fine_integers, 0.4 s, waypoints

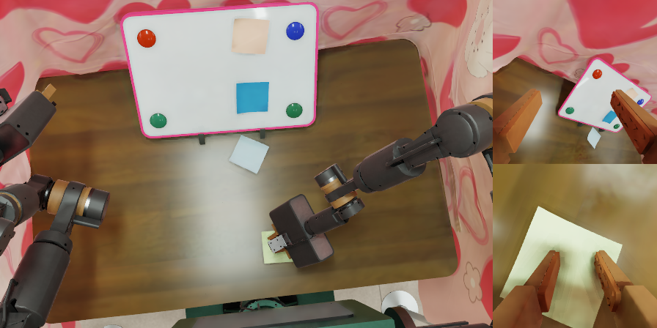R 199 -45 17, -17 47 -86, 93 36 1, 26. L 480 346 372, 73 -19 -65, 21 -84 49, 53. Camera 199 24 1132, 17 -2 -98, -11 -99 0
19944,-4536,1686,-15186,-22128,-4237,2618,48030,34599,37176,24867,5633,10388,5274

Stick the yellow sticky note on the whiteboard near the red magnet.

13257,-15396,1719,-14947,-22253,-4072,2630,48031,34591,37175,24870,5630,10384,5198
